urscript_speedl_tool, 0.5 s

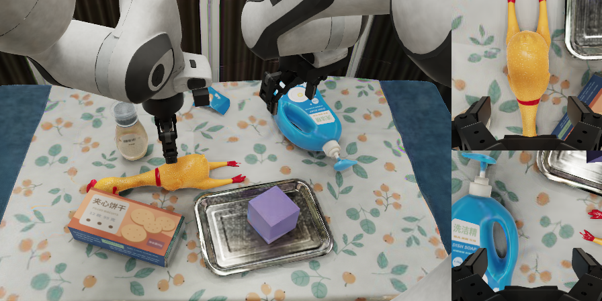R 134 611 652, 0 100 0, -87 0 -50, 85. L -113 639 567, 0 100 0, 18 0 -98, 78. Camera 766, 0 76 65, 100 0 0

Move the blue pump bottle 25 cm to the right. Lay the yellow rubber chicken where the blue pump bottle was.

speedl(in_tool([-0.070, -0.062, 0.059, 0.00, 0.00, 0.03]), a=5) # right
rq_move(0) # right
speedl(in_tool([0.000, 0.000, -0.001, 0.00, 0.00, 0.00]), a=5) # left
rq_move(21) # left
